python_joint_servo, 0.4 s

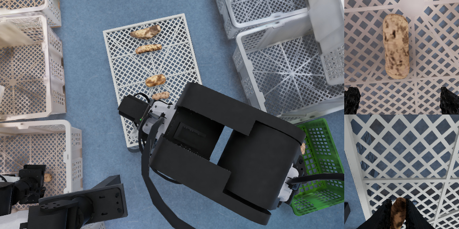R joints 54 124 51 -20 4 -39, 178 -15 182, 3 -11 -99, 100 4 3, 16. L joints 76 148 37 30 -1 -3, 61 468 76, 3 14 -99, 98 -19 0, 77. Camera 143 -17 862, 9 -2 -100, -17 -98 1
right.servo_j([0.936, 2.172, 0.883, -0.343, 0.074, -0.675])
right.gripper.move(0.016)
left.servo_j([1.324, 2.580, 0.641, 0.516, -0.018, -0.048])
left.gripper.move(0.077)

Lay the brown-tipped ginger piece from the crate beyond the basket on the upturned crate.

right.servo_j([0.959, 2.209, 0.884, -0.313, 0.060, -0.650])
right.gripper.move(0.000)
left.servo_j([1.337, 2.571, 0.661, 0.533, -0.030, -0.068])
left.gripper.move(0.078)
